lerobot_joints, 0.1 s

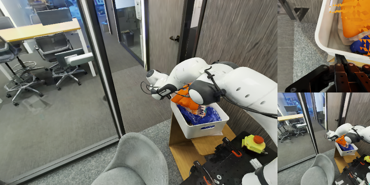R joints 7 70 -11 -64 -24 126 -65, 723 -110 130, -7 -50 -86, -99 13 1, 0. Camera 83 463 933, 69 -31 -65, -48 -87 -8
{"j1.pos": 6.6, "j2.pos": 70.4, "j3.pos": -11.1, "j4.pos": -64.1, "j5.pos": -24.3, "j6.pos": 126.3, "j7.pos": -65.2, "grip.pos": 0}

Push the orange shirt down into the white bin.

{"j1.pos": 6.0, "j2.pos": 71.0, "j3.pos": -11.0, "j4.pos": -63.3, "j5.pos": -24.1, "j6.pos": 126.5, "j7.pos": -66.1, "grip.pos": 0}
